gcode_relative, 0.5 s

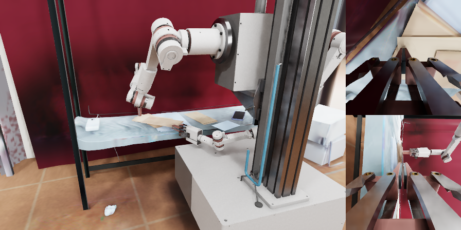R 331 247 30, 88 47 1, -1 0 100, 3. L 601 418 37, 1 0 -100, -60 -80 0, 0. Camera -807 569 530, 91 -25 -34, -26 -97 0

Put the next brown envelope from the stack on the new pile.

T1 G91 G1 X0.1 Y-7.0 Z-0.6 A0.0 B0.4 C-0.3 S0.0
